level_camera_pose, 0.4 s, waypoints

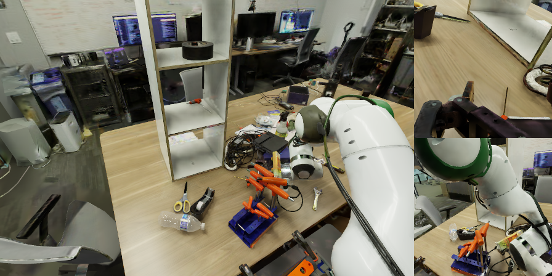R 210 771 739, -92 32 24, 17 -24 96, 82. Camera 832, 0 59 81, 100 0 0
R553693435408532524517476596082

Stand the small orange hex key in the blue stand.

R560696430416539538541500591082
